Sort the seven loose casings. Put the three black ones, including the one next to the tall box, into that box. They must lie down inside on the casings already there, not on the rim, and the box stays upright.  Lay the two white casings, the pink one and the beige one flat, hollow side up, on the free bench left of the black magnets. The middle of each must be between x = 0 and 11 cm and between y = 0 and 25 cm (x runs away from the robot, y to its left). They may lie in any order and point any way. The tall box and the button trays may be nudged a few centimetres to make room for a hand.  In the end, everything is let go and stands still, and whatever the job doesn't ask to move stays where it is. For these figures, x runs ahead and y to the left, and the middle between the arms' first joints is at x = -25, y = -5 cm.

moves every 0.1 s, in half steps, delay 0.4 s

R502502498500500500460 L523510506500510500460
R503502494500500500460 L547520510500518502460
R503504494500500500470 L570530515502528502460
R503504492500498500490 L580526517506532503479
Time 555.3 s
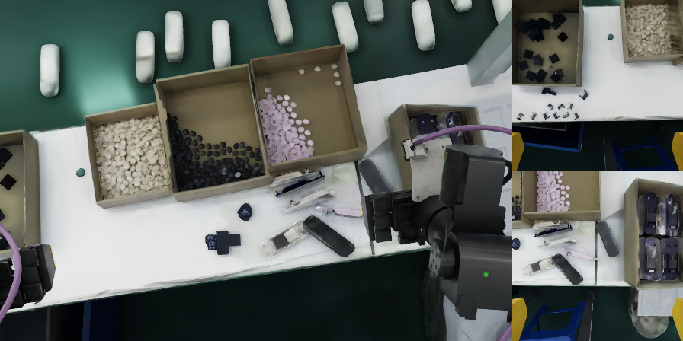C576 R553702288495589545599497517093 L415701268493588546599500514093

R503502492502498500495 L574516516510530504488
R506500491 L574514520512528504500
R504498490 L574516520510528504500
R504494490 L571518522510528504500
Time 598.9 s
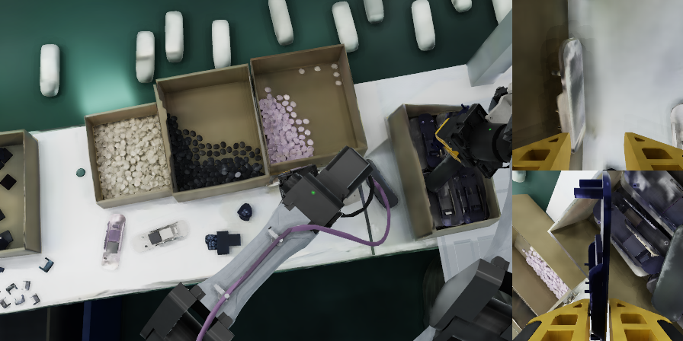C576 R577741320463587532566549443008 L517766304490594533526534410030

L496496499
L496496501
L498498500
hold
R500510498 L492508513
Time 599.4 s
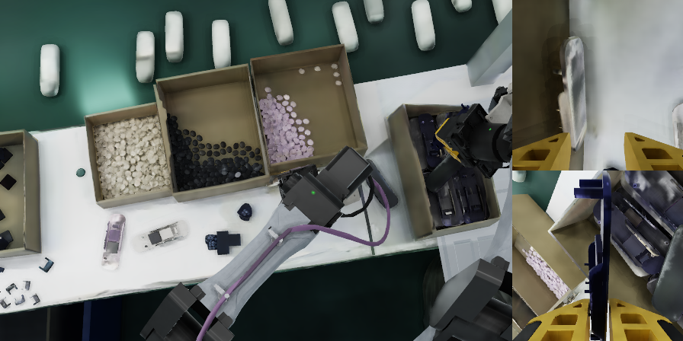C576 R577741320463587532566549443008 L516766305489594533526535410030

R500520498 L488520524500502500500
R500528498 L487518530
R500530502 L488518535
R503532505 L490518535
R503532507 L497518534
R503532507 L501516531
R505520509 L502516523
R505518509 L499518522
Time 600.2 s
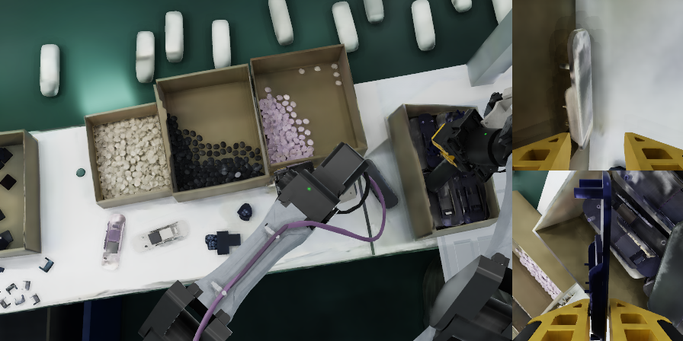C576 R576746319462588530565548442008 L514766306489594533525535410030

R503516509 L496518524
R501520504 L496518526
R502522502 L496518528
R501520504 L496520526
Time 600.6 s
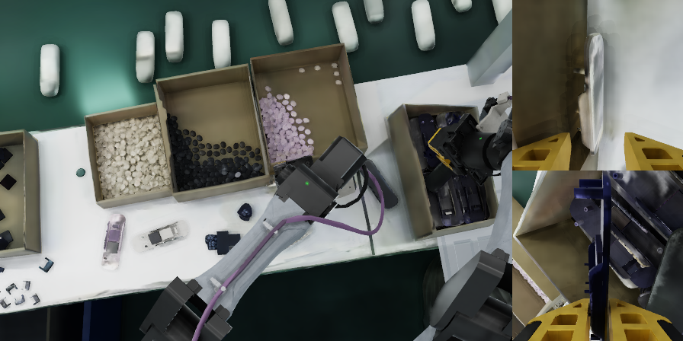C576 R576750319462587531566548442008 L515765308489593534524536410030

R501518504 L494522523
R501512504 L495524521
R501508504 L495524519
R501504504 L495524519
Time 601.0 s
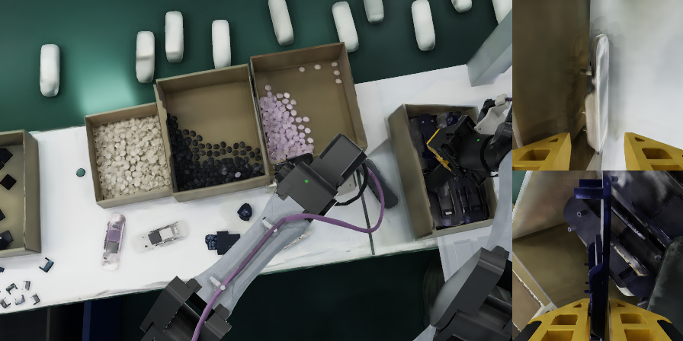C576 R576753320463587531566549442008 L515765309490593534524536410030

R502504502 L495524519
L495524519
L493526517
L494522511
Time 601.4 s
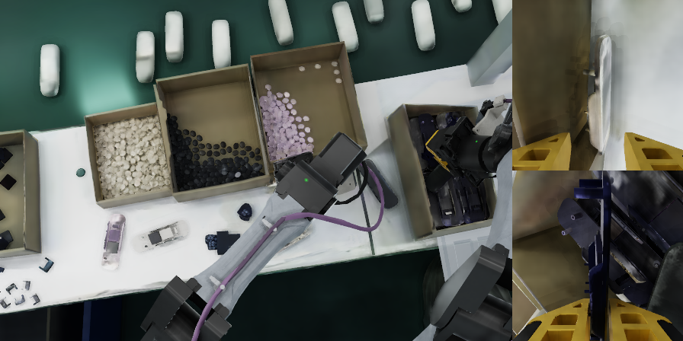C576 R576754320463587531566549443008 L515765310490593535524536410030

L501512508
L507500505
L516488503503502494500
L516484501503502494500
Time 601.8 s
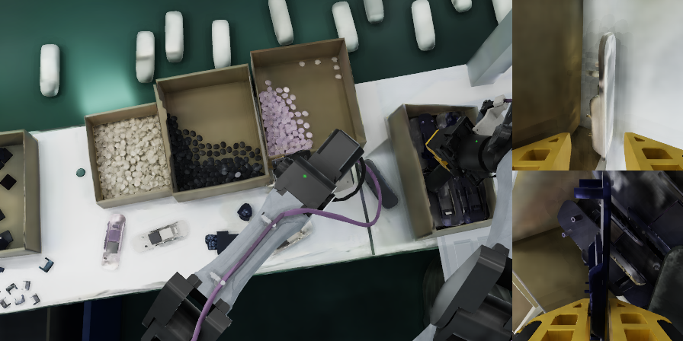C576 R576755320463587532566549443008 L513767311488594533524535409030

L516484501503502494500
L514486500
L510488500
L506490501
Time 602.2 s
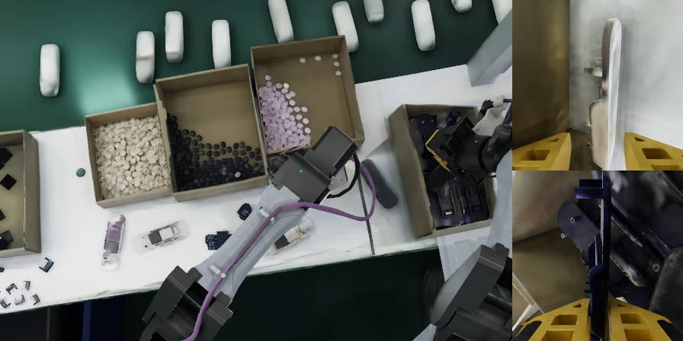C576 R576755320463587532566549443008 L512770312487594531525533409030

L504492501
L504492501
L502494498
L500496498
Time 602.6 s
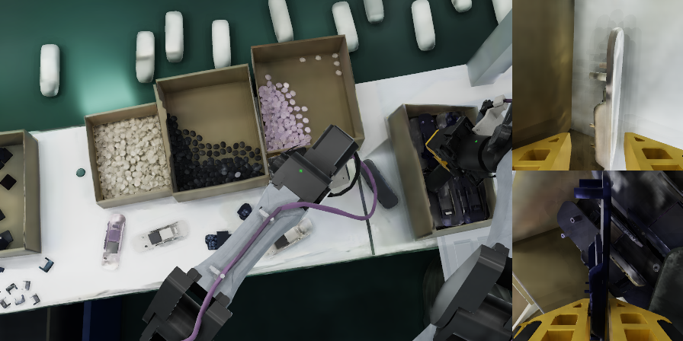C576 R576755320463587532566549443008 L512769312489594532525534409030

hold
hold
hold
hold
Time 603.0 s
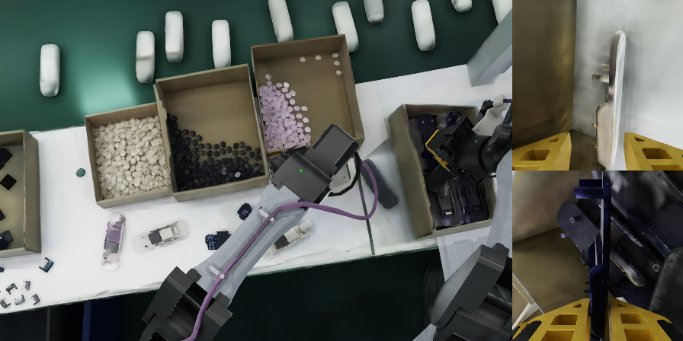C576 R576755320463587532566549443008 L513769313489594532525534409030

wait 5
L501506494
L503510492
L503512492
L505508493
L503510492
L501512494
L499512496
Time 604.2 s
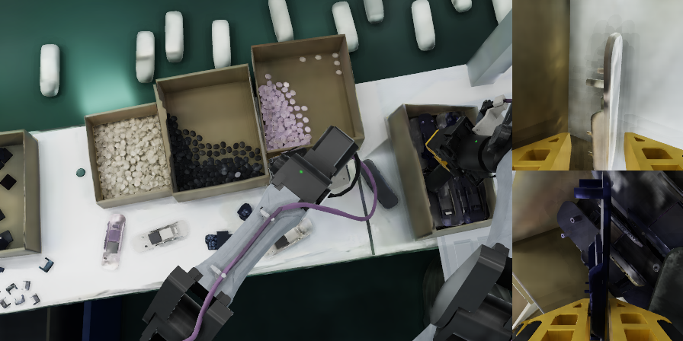C576 R576755320463587532566549443008 L513770313489594532525534409030

L499504496
L499502496
L497498495
L497498495
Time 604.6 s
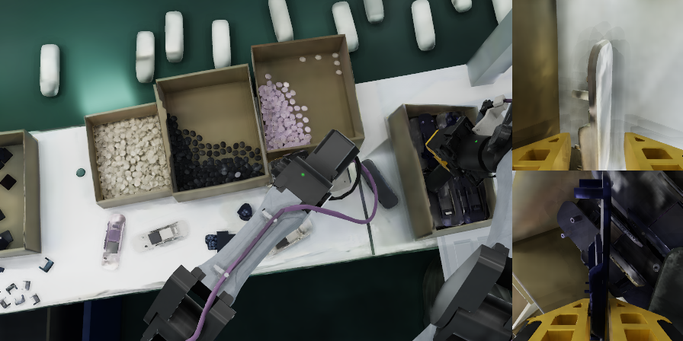C576 R576755320463587532566549443008 L514773312490594532525534409030

L497498495
L497496493
L497496495
L497496495
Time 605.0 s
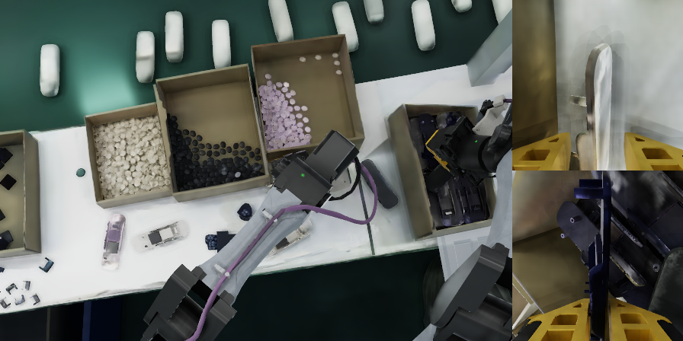C576 R576755320463587532566549443008 L514773312490594533525534409030

L497496495
L497496495
L499496496
L498496498
hold
L496500497
L496500499
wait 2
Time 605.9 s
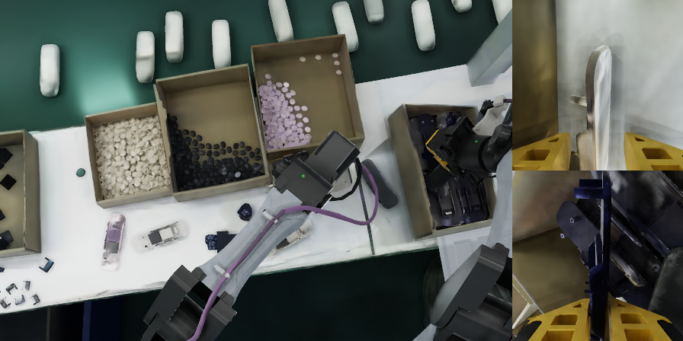C576 R577755320463587532566549443008 L514773312490594533525534410030

hold
hold
hold
hold
L500500502502500500470
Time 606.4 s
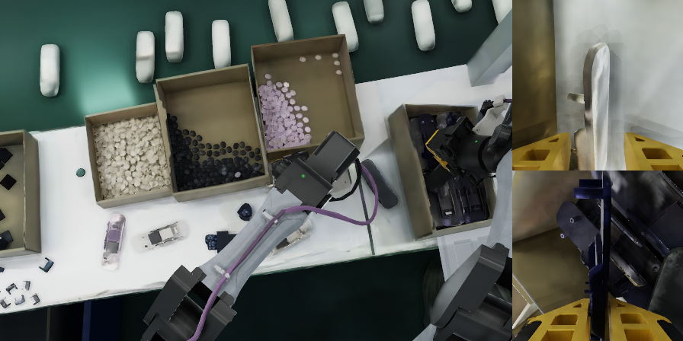C576 R577755320463587532566549443008 L514773312490594533525534409030

L500500502502500500470
L500500502502500500489
L497502504502500500492
L499502504502500500492
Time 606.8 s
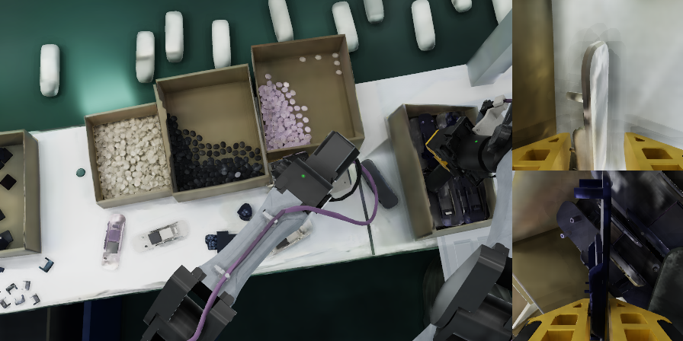C576 R577755320463587532566549443008 L514773312490594532525534409030

L499502504502500500492
hold
hold
hold
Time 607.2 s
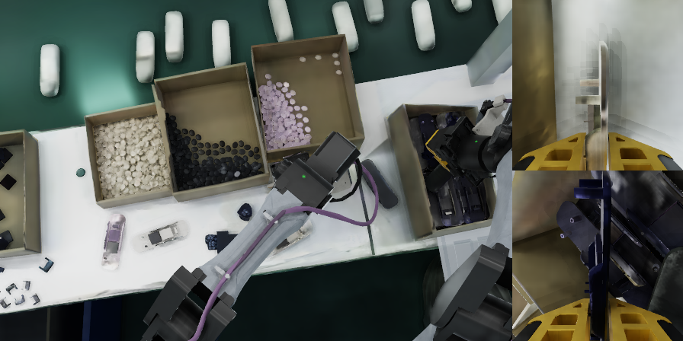C576 R577755320463587532566549443008 L514773311490594532525534409009

hold
hold
R507478495500498498537 L506478499
R514456488500496498537 L513456496
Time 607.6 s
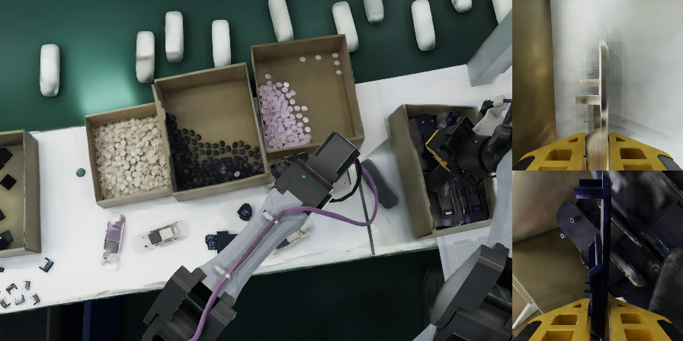C576 R577755320463587532566549443008 L514773311489594533525534409009

R515438484506484489526 L516422490502498500492
R513422480509470481500 L519394485504496501492
R496424473510460475500 L497402467501494504492
R482422471513456472500 L474420449499494508492
R480430473512464476500 L462454449494494509492
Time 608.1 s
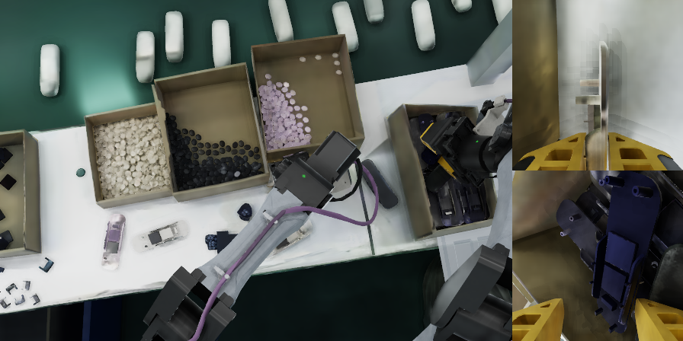C576 R577754320463588531566548443043 L514770312490594534525535410009

R465430476514462476500 L447462451497494508492
R451436476514462476500 L439470454499494506492
R451446476512464478500 L444480459501494504492
R442454470510464477500 L444484471506494499492
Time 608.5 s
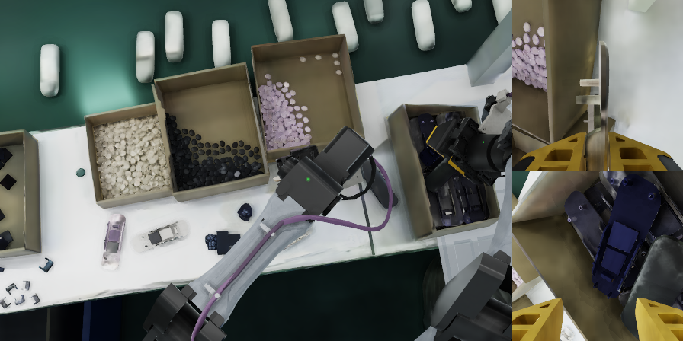C576 R578749317467590528578543454044 L515754310490592538527539412009

R440462468510466477500 L443490479511494496492
R440466470510468477500 L440498482509494497492
R443468477512466478500 L435496488511494498492
R448472482514466476500 L437496490513494496492
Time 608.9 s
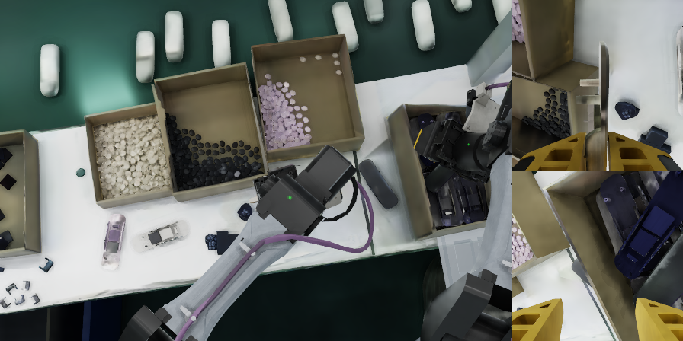C576 R572743316471592528588537470044 L505749300485593534526537411009

R456476485514468476500 L439500486511496498492
R461482490516468476500 L437498486509498497492
R468486499520466475500 L435498488511498498492
R473486502522468477500 L437500486508498499492
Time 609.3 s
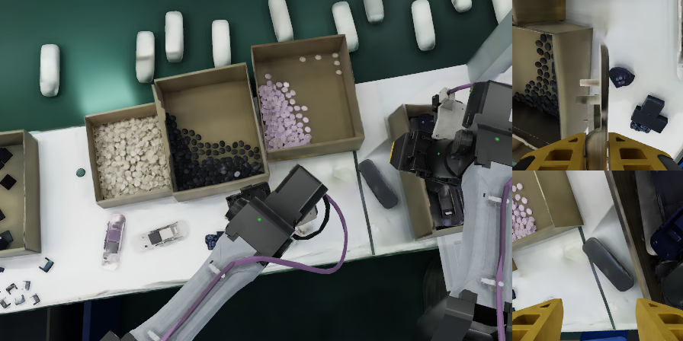C576 R563742312474594524594530483044 L496749294484592535528539412009

R477492504522466475500 L436504484508500499492
R480496509524466476500 L436506484508500499492
R484498510524468476500 L440510484506500501492
R488506512524464476500 L440520484508500501492
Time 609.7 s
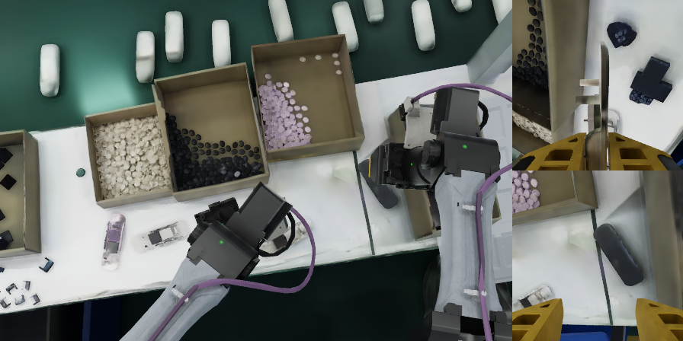C576 R555744308480596520598521500044 L482749287483591538531541414009

R493512517526462476500 L443530487508500501492
R497508520526466478500 L449532488508500501492
R500514524526464478500 L460542498508500501492
R503514529526464476500 L471550505510500500492
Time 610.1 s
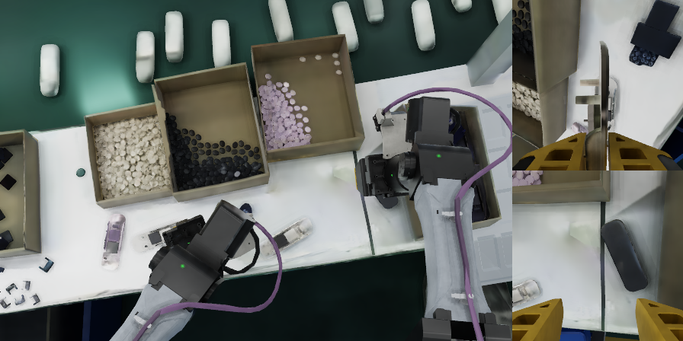C576 R551748306484597520598513514044 L472750282482590539532543416009

R505518529526466478500 L473556506510498500492
R503504529523474483500 L484536512508500499492
R503500529523478485500 L497526520511500498492
R503500529520480487500 L504522525511500498492
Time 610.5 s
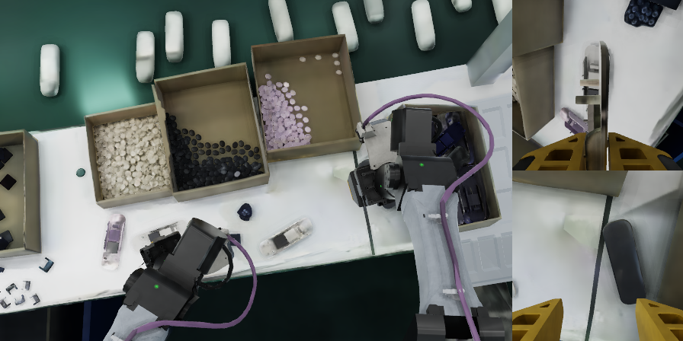C576 R550756306490597521595503532044 L462756276480589540533545417009

R502506525518482489500 L501530520508500499492
R502504523516484488500 L500532514
R500502522514484490500 L500532514
R499502522513486492500 L500534512
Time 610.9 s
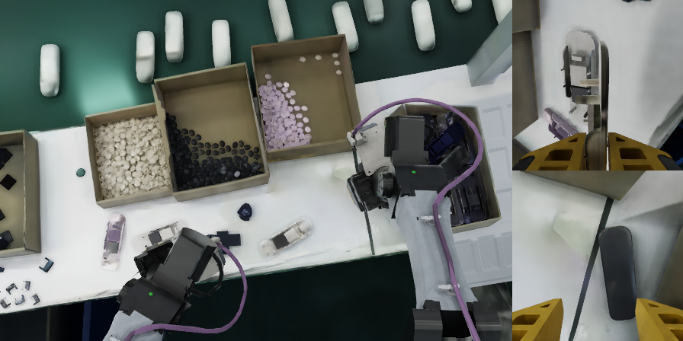C576 R551761307493597525591496541044 L458763275479589541534546418009

R499504520511488492500 L498536512
R499508516509488491500 L498538510
R499508516509488493500 L496536510
R499504516509490493500 L497532508
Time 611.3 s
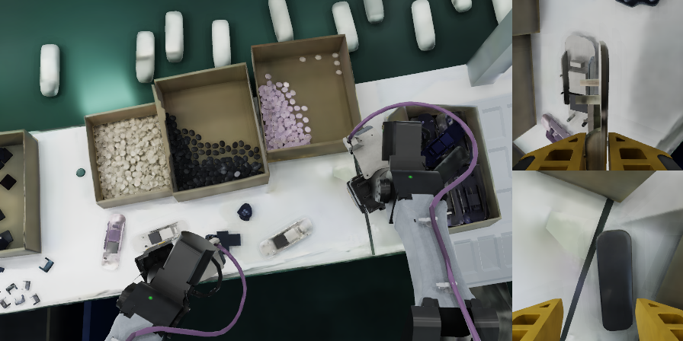C576 R552764307496596528588490547044 L459766276481587545535549420009

R497498516509492495500 L497526508
R497494516509494495500 L497522508
R497494516507494495500 L497520508
R498494514507494497500 L495520505
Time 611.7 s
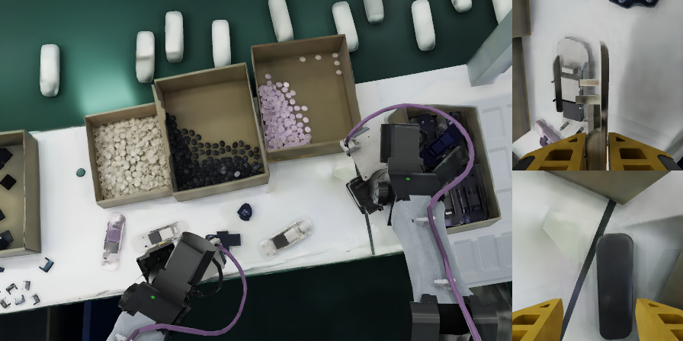C576 R552766308496596529586488550044 L459769276481587545535549420009

R498494512507494497500 L495520505
R498494512507496497500 L495516503
R499494508 L499508504
R499496506
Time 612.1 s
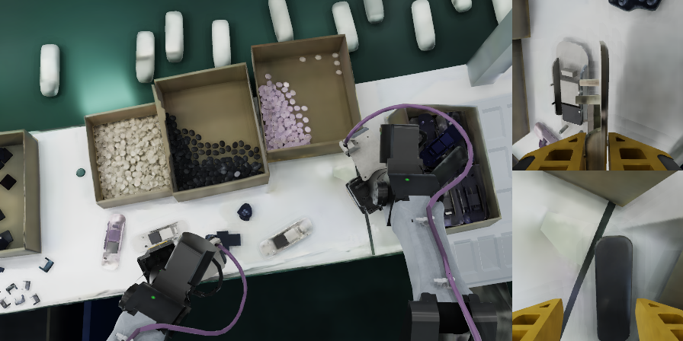C576 R552766308496595530585487551044 L459770277481587546535550420009

R500496502
hold
hold
hold
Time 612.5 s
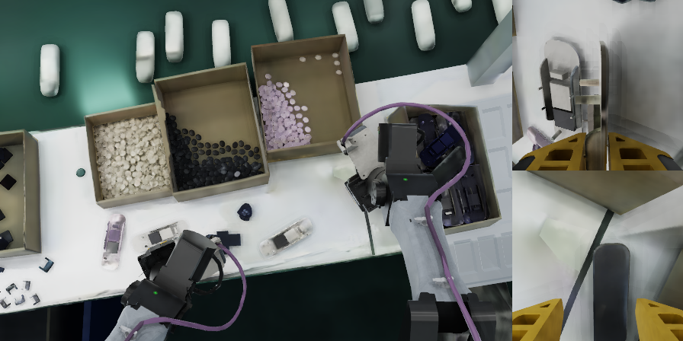C576 R552766310497595532584485553044 L458772277480587544534549419009

R507510507
R512520512500504500500
R518528515
R517526511
R515520506
R515514505
R516518503
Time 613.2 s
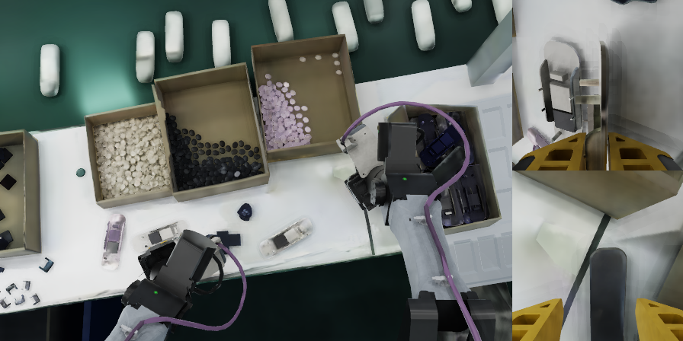C576 R552766311497594533583484553044 L458772277480587544534549419009

R514524500
R512528498
R511528498
R510528500
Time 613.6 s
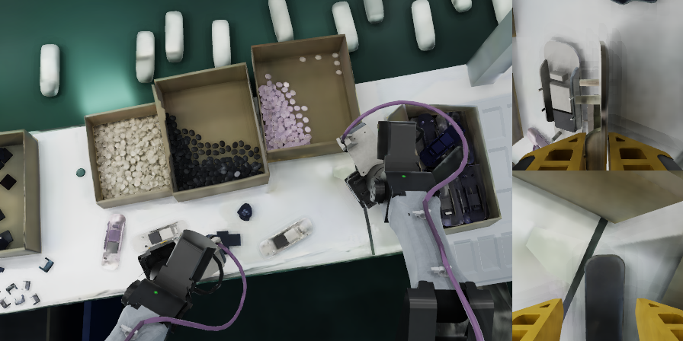C576 R552769312497594533583483553044 L458772277480587544534549419009

R512522502
R512516502
R512512500
R510510500
